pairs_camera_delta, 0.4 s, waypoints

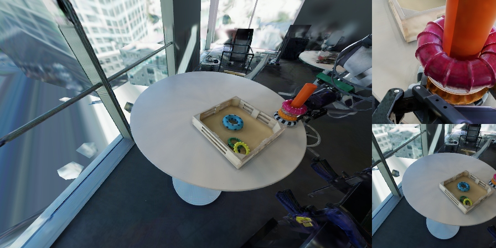R 523 -53 628, -81 49 32, -16 -71 69, 78. Camera 449, 1 -70 -72

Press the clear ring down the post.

position x=+0 y=+0 z=-3 grip=-11
